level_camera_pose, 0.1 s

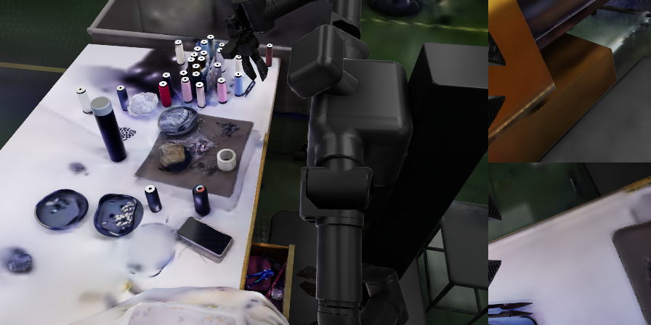R 56 979 1264, 34 94 -4, -80 32 51, 39. L 185 1208 547, -55 67 50, 26 71 -66, 30. Camera 1325, 0 76 65, 100 0 0
R514745566534594496420532551039 L546802387445567550526571434030

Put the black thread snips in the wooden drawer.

R513744575537593500419532550040 L546802387445567550526570434030
